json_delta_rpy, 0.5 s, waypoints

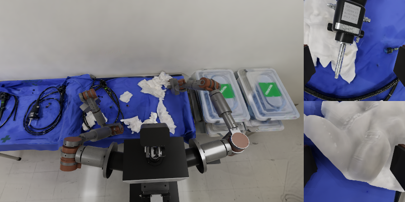R 713 -201 47, 68 24 -69, 67 17 72, 71. L 452 465 144, 24 3 -97, 66 -74 14, 72. Camera -174 22 1321, 49 -3 -87, -5 -100 0

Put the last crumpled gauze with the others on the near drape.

{"right": {"position": {"x": 5.3, "y": 0.2, "z": 1.6}, "rotation": {"roll": 0.0, "pitch": -0.2, "yaw": 0.0}, "grip": 1.00}, "left": {"position": {"x": -0.8, "y": -2.0, "z": -1.0}, "rotation": {"roll": 0.0, "pitch": 0.1, "yaw": 0.0}}}
